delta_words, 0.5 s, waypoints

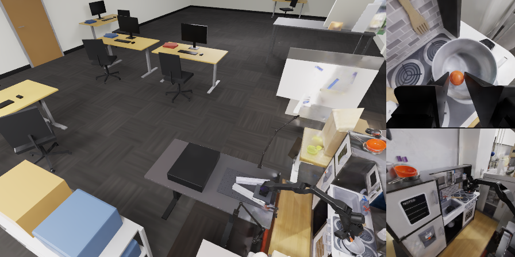R 1046 1449 607, 34 79 -51, -90 13 -41, 26. Camera 1508, 0 64 77, 100 0 0

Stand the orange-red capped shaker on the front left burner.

R left 1 up 28 away 1 tipnear 3 tipright 2 close 26
